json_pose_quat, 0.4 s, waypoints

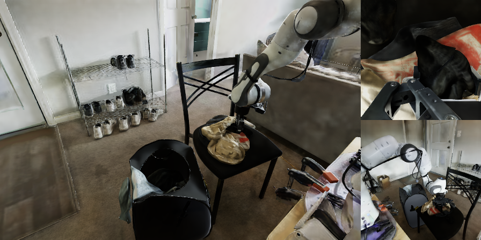R 590 -174 -191, -1 0 -100, -69 72 1, 63. Camera 73 643 470, 66 -51 -55, -60 -80 1
{"arm": {"position": [0.590, -0.174, -0.191], "rotation": [0.004, 0.371, -0.928, -0.002], "gripper": 0.063}}

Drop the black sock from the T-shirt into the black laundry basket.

{"arm": {"position": [0.591, -0.174, -0.192], "rotation": [0.001, 0.374, -0.927, 0.003], "gripper": 0.023}}
